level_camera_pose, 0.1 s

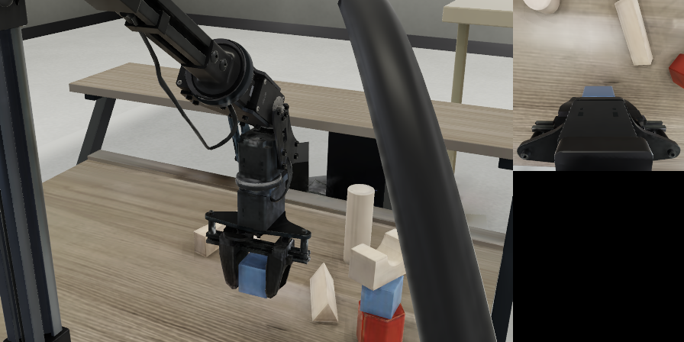R -1 318 505, -1 100 -2, 92 0 -40, 29. Camera 378, 0 39 92, 100 0 0
R500579376499600498592500460029

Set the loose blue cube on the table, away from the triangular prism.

R493579381499600498594500466000
